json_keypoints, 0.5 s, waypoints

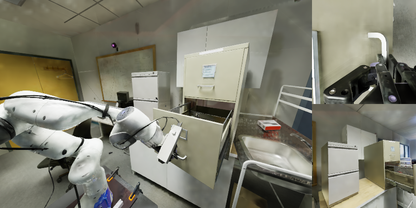R 229 -389 221, 54 -35 -77, -79 13 -60, 12. Camera -164 -543 595, 81 54 -24, 55 -84 -3
{"arm": {"points": [165.0, -347.3, 312.8, 241.9, -391.3, 230.3, 216.7, -387.2, 210.8]}}

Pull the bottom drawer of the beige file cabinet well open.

{"arm": {"points": [152.7, -343.6, 318.0, 240.3, -389.9, 243.9, 193.1, -381.8, 207.5]}}
